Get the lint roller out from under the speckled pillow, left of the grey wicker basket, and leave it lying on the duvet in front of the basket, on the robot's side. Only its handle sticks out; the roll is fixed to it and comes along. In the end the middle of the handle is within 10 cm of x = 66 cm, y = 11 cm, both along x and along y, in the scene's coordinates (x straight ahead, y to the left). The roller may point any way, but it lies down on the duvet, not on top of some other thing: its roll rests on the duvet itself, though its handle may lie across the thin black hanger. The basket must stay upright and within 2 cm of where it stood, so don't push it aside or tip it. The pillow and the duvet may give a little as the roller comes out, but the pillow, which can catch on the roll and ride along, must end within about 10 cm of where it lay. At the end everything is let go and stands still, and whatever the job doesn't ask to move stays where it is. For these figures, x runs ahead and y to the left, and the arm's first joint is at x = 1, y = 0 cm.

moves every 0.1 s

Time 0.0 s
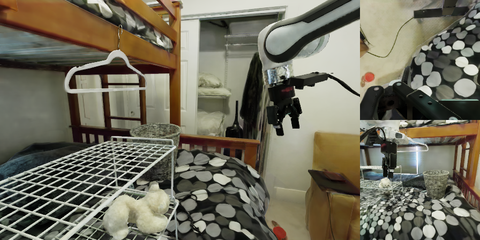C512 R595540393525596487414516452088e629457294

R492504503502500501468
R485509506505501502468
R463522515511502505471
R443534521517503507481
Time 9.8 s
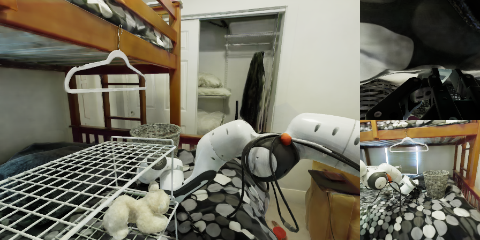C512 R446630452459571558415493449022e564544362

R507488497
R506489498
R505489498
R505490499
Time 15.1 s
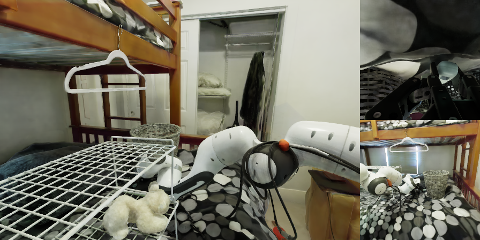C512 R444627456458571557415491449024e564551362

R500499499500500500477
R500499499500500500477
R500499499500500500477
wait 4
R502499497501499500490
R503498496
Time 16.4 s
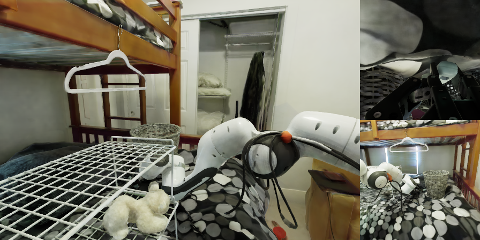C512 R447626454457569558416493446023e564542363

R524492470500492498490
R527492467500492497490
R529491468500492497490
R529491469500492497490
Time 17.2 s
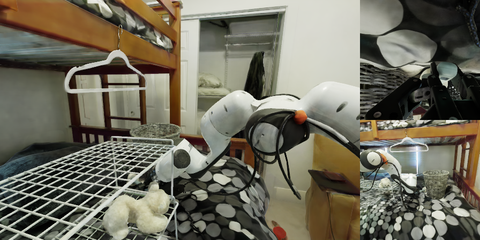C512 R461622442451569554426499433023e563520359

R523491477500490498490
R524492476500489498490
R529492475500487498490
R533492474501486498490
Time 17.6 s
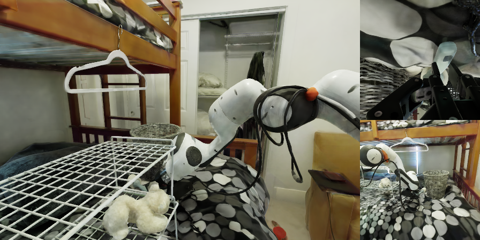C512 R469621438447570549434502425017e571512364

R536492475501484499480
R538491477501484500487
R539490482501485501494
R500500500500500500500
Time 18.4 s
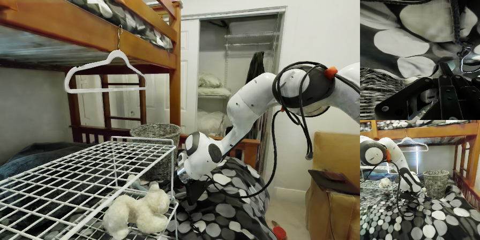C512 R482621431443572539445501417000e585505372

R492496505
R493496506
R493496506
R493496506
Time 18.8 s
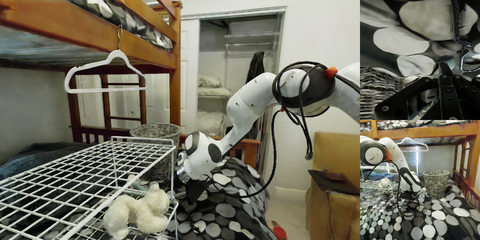C512 R482621432442572539445501417000e585505371

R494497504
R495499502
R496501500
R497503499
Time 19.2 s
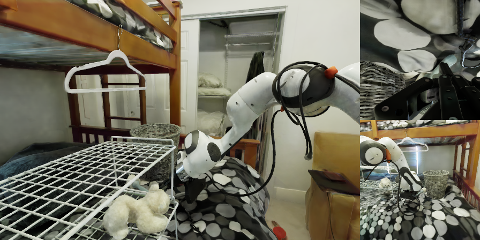C512 R481619433442571540445502416000e585505371

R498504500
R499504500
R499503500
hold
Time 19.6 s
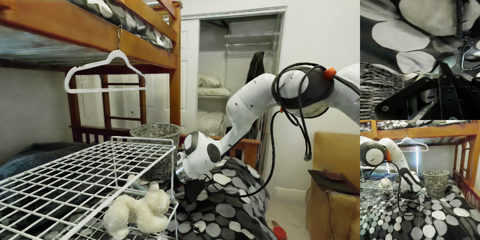C512 R480620433442571540446502416000e585506372

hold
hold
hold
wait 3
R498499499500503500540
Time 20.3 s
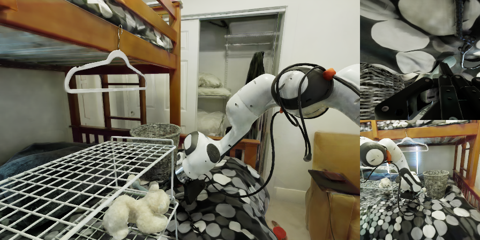C512 R480620433442571540445502416002e584506372

R494498498500505500540
R485499499500509500540
R477500500501512499534
R469501506501512499525
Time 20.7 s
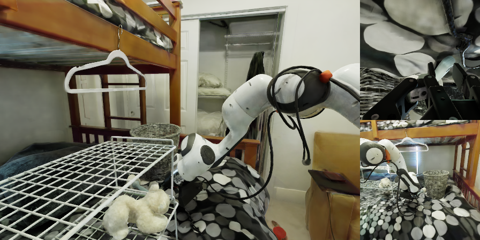C512 R476622433446572544437500422035e579507369

R464501510502511500516e461515475
R464504516502508500507e467526482
R468512520501506500500
R476519522501504500500
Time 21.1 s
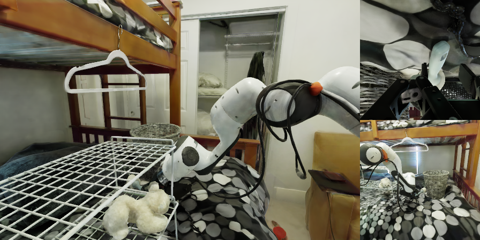C512 R466622437451571550429500430047e570511363

R478521519
R481518514
R483513511
R485509507
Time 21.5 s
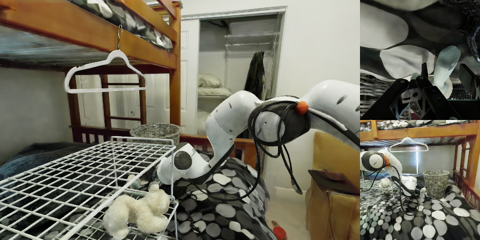C512 R462627441452571551427501431047e566520363

R487506504500498501500
R490503502
R492502500
R494500499
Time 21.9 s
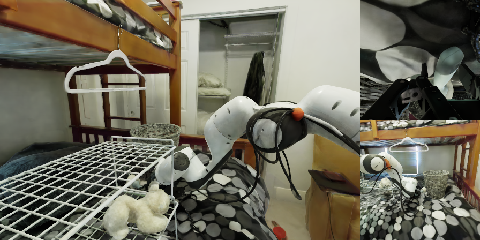C512 R460629443452571551427501431047e566524363

R495499499
R496499498
R496499498
R497500498
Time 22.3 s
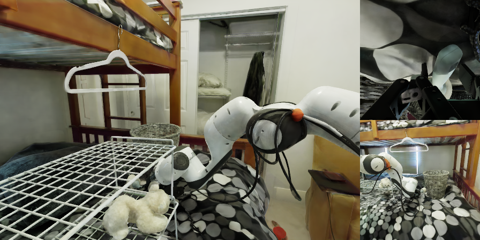C512 R460628443451571551428500431047e566524363

R498500499
R499501499
hold
hold
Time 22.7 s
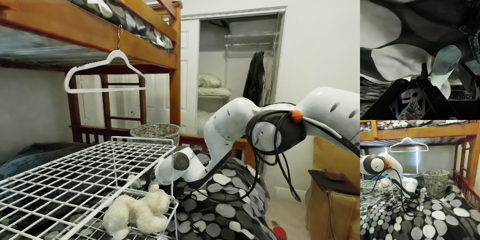C512 R459629443451571551429500430047e565525363

hold
hold
hold
R501500500500500500460
R500500500500500500460
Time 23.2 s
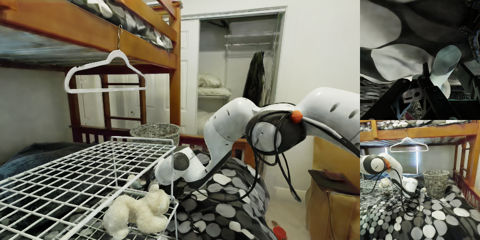C512 R459629443451571551429500430039e565525363

R500500500500500500460
R500500500500500500467
R500500500500500500475
R500499500500500500476
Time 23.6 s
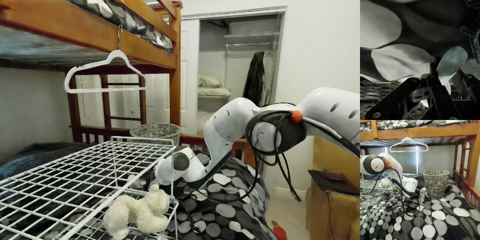C512 R459629443451571551429500430025e565525363

R500499500500500500476
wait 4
R503497497499500499490
R505494495498499499490
R512488490497498496490
R520482485495496493490
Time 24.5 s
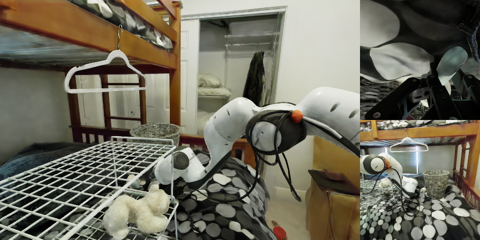C512 R459628442451572549429500429025e566524363

R528477481494495492490
R534474477494493491490
R542474475495491491490
R546476473497489491490
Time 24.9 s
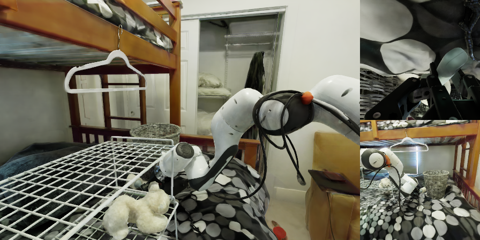C512 R465623439451576543434500425025e572515366

R549480473498487492490
R550484473499486494490
R546489474499487496490
R541492477499488497490
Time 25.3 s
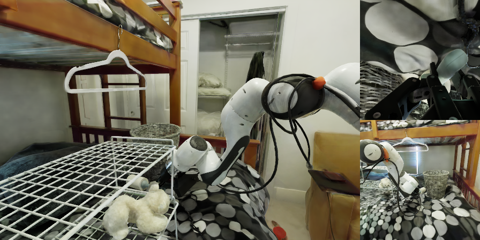C512 R475620436449578536445502417025e577507367

R536495480499491497490
R532496483499493498490
R534497484500493498490
R539497484500492499490e491479479
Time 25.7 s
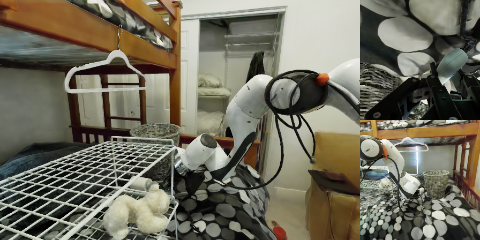C512 R482619433446578531452502412025e580504367

R550497484500491500490e494476480
R560497485501489499490e499474483
R569497491502489498490
R575496496501490497490
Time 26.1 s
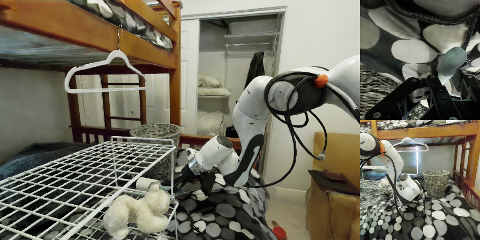C512 R496620432442578525461501408025e581501366

R571499509499492498490e542488521
R563503518498493498490e546501529
R550507522498495500490
R538510524498497501490
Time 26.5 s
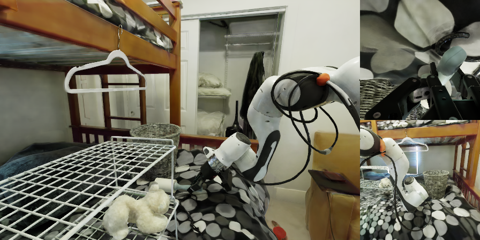C512 R517621438443579521467502406025e591501373

R522513516499498502490
R510516508498498502490e524519519
R501514501499498501490e523515516
R501511501
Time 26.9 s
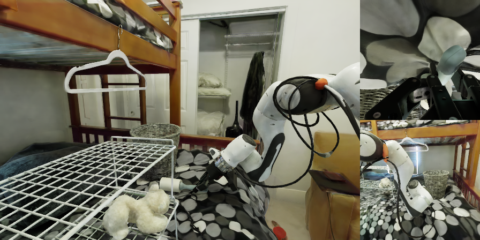C512 R522624441441578519468499405025e597505377

R502509502
R502507502
R501506502
R501505502
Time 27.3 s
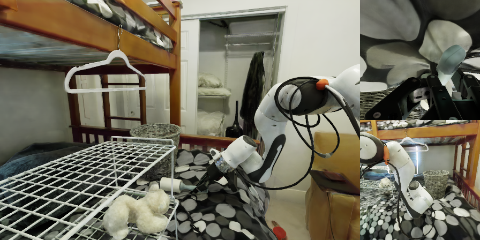C512 R522625441440578519468499405025e599506379

R501505502
R501505501
R501504501
R500503500
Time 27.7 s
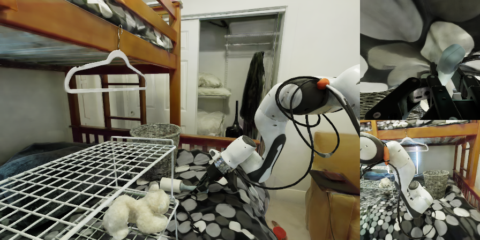C512 R522626442441579520469500405025e600506379

hold
hold
hold
hold
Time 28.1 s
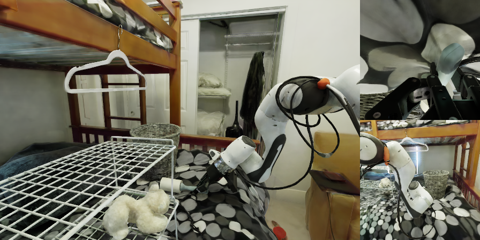C512 R523626442442579520469501405025e600506379

hold
hold
hold
hold
R500499500499500501518
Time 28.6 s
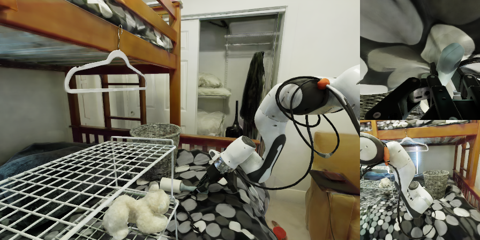C512 R523626442442579520469501405024e600506379

R500499500499500501518
R500498500499500501518
R500498499500499501510
R500499498
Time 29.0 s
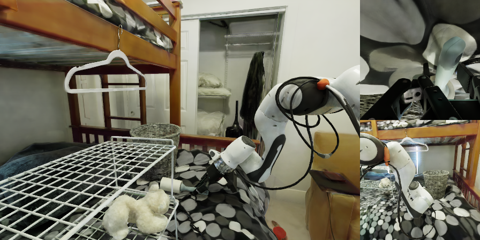C512 R523626442442579520468501405042e600507379

R500499498
R500498498
R500499498
hold
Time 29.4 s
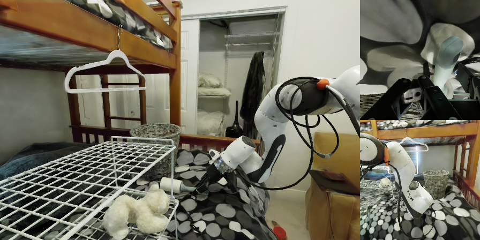C512 R522626442441579519468500405042e600507379

hold
hold
hold
R505492499
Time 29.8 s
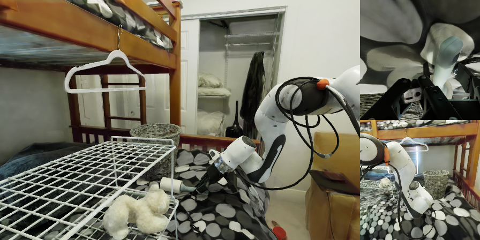C512 R522626442441578519469500405042e600506379

R509484497
R520466494
R531449490e526452482
R540437487e532441475
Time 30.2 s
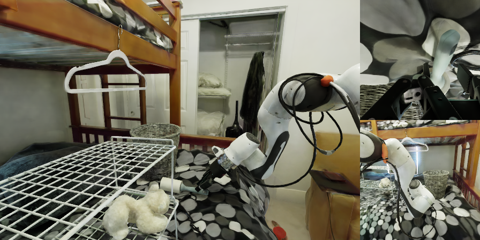C512 R526619441439577518471500404042e603502378

R545430484500503497500
R538441483499504497500
R529455482499504497500
R516474483498503498500e515470481
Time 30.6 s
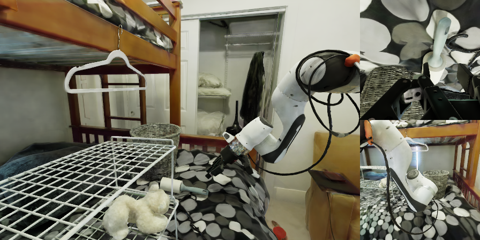C512 R536603440440578519471501404042e610490372

R508488486498503498500e511482488
R504496490498503499500
R503499494499504498500
R502499496500504498500
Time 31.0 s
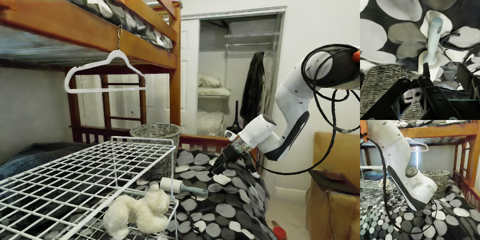C512 R538602437440578517471499404042e612488371

R501499497500504498500
R501497498500503498500
R502496499
R503496500
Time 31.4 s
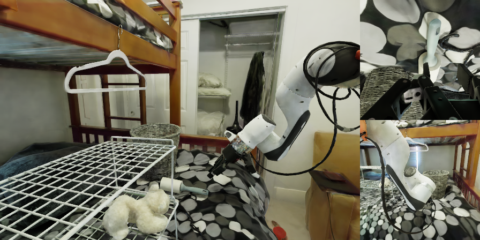C512 R538601437441579519469499405042e612487370

R502497501
hold
hold
R500503500
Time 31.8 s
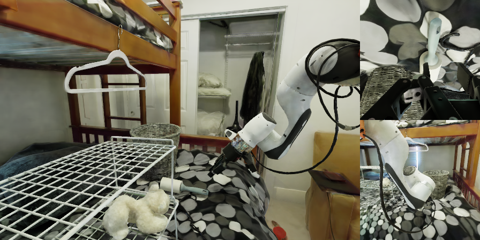C512 R538601437442579519468500405042e613485369

R500503500
R500502500
R500502501
R499502501
R499502501
R499502501
R499502501
R499502501
R499501501
R498501501
R498500501
R498500501
R498499501
R498499501
